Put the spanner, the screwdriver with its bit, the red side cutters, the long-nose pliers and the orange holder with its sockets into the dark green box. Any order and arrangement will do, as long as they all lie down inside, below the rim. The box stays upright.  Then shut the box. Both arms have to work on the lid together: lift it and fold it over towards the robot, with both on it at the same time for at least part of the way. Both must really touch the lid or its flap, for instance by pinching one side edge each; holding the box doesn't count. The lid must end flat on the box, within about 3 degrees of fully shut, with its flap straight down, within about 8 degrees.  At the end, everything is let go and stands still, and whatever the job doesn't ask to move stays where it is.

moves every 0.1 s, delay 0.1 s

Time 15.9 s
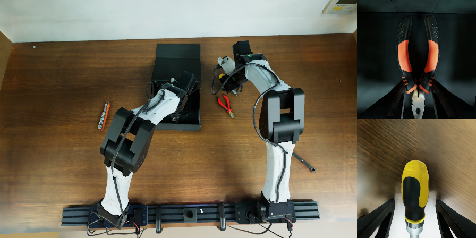C569 R548727374486597521583500555057 L494727347500597524600501499038

R500500500500500500460 L500500500500500500513
R499500499499499501464 L500500500500500500511
R499500499499499501474
R499500499499499501474 L499501498
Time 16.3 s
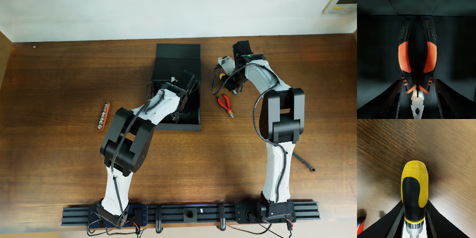C569 R548727374487597522584499555027 L495726347500597525600500499050

R499500499499499501474 L499501498
R499490503501503500490 L500490502
R498480507502507499490 L502479505
R495462507504513497490 L504459509
R493444510508518494490 L505445509
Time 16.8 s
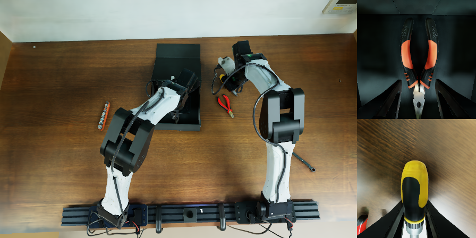C569 R548727372488598518585500552027 L494723347498598522600502499050

R482431505512520493490 L500435505503500498500
R473418501516522493490 L496426504505500497500
R480426505517517495490 L497442505507501496500
R483436502515515496490 L487458503507502496500
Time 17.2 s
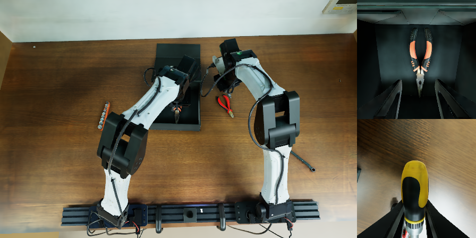C569 R540717368497598519592495540027 L493707347497598520600503500050

R485449495512514496490 L475473496503503498500
R485452491510515495490 L465478491501504499500
R488455496511512496490 L474484490500504500500
R484455496512512497490 L473490487500505500500
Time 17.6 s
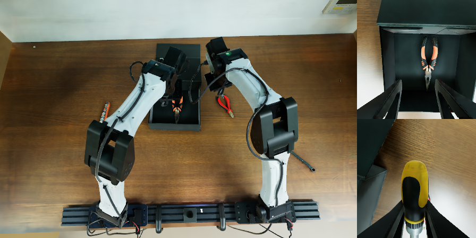C569 R532709363504597522595489530027 L485698349499597524600501501050

R482454495513513497490 L469496485500506500500
R478451491514515496490 L461498485500506500500
R482453498515512498490 L472495490501505499500
R479456500516513499490 L473495491501506499500
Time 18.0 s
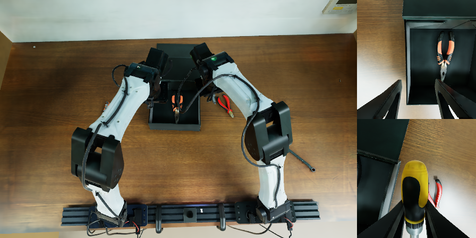C569 R525706356512597522596483522027 L473697346499597523600501499050

R477460498516514498490 L471497490501506499500
R474463495516516497490 L463497488501506499500
R467469492516516498490 L460498489501507500500
R467477493516517498490 L462500489502508500500
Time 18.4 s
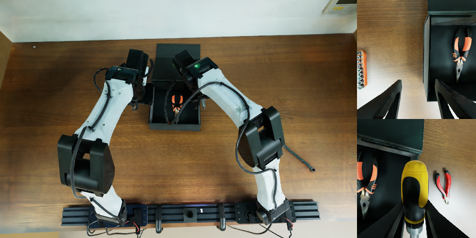C569 R515702350518595525597479513027 L461697344500597523600501497050

R470485494514517497490 L464503489501508499500
R483489501512514497490 L464507488501508499500
R493488509511510499490 L465509489501508499500
R501483514511507500490 L466511488501509499500
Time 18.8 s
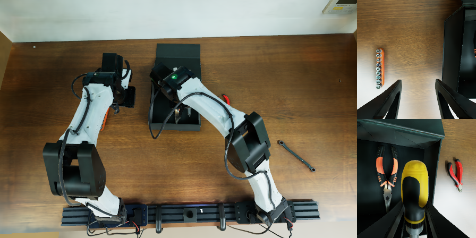C569 R505702344523593528597475501027 L446699342500597524600501495050

R503481516510505500490 L467512489501509499500
R503481515509504500490 L467512489501509499500
R503482514509503500490 L470511490501508499500
R503485511507502499490 L482509491501507499500
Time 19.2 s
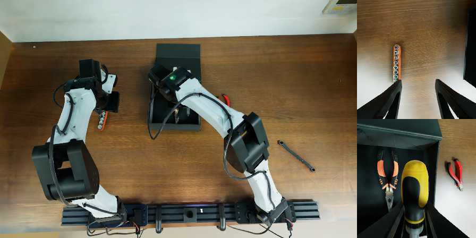C569 R504701345524592531597476497027 L432703340501597524600501492050

R504490507504501499490 L487510492500507499500
R502491505503501500490 L490511492500507499500
R502495502 L488511493500506499500
R500497501 L490513492499505499500
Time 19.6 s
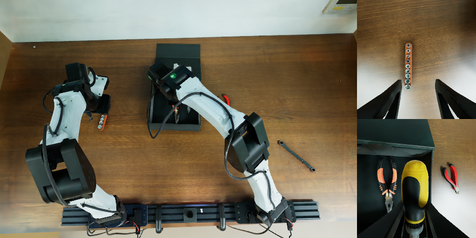C569 R505699347526590535597475494027 L425704339502597525599501489050

R499497500 L494513493498504498500
R499498500 L496514493498504498500
L498514494498504498500
L498513494498503498500
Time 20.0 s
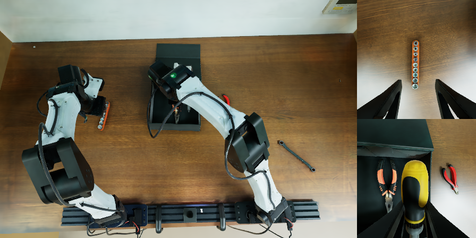C569 R505698348526590535597475494027 L421705339502597526599502487050

L498513493498503498500
L498513493498503498500
L500512494498503498500
L503512494498503498500
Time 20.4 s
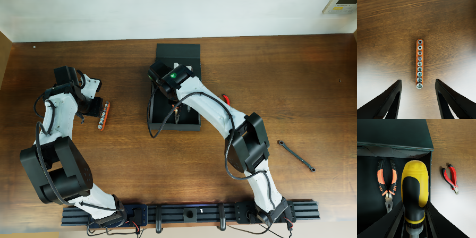C569 R505698348526590535597475494027 L418706338502597526599502486050

L505511495498502497500
L506510495498502497500
L505510495498502497500
L505509495498502498500
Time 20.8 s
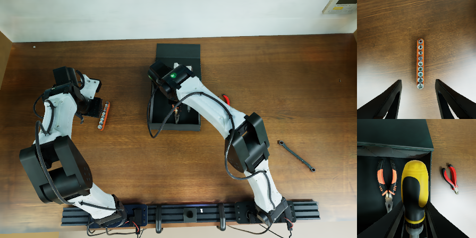C569 R505698348526590535597475494027 L418706338502597526599502485050

L504508496
L503505497
L502502499
hold
